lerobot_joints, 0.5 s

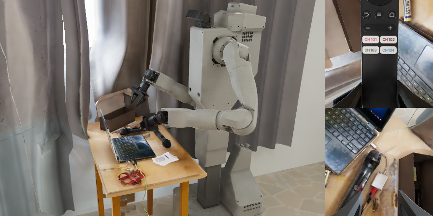R joints 9 5 -3 131 75 -45 84, 469 -185 197, 60 21 -78, 59 -77 24, 44. L joints 23 52 -56 -112 -53 -19 20, 473 22 128, 32 -79 -52, -7 52 -85, 40. Camera 976 1694 874, -33 -88 -34, -94 35 0
{"right_j1.pos": 8.5, "right_j2.pos": 4.6, "right_j3.pos": -3.1, "right_j4.pos": 130.8, "right_j5.pos": 75.1, "right_j6.pos": -45.4, "right_j7.pos": 84.2, "right_grip.pos": 49, "left_j1.pos": 23.1, "left_j2.pos": 51.7, "left_j3.pos": -56.1, "left_j4.pos": -111.9, "left_j5.pos": -52.6, "left_j6.pos": -18.7, "left_j7.pos": 20.3, "left_grip.pos": 45}

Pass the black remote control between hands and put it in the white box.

{"right_j1.pos": 8.5, "right_j2.pos": 4.6, "right_j3.pos": -3.1, "right_j4.pos": 130.8, "right_j5.pos": 75.1, "right_j6.pos": -45.4, "right_j7.pos": 84.2, "right_grip.pos": 50, "left_j1.pos": 23.1, "left_j2.pos": 43.4, "left_j3.pos": -57.6, "left_j4.pos": -107.5, "left_j5.pos": -61.9, "left_j6.pos": -16.0, "left_j7.pos": 11.1, "left_grip.pos": 0}
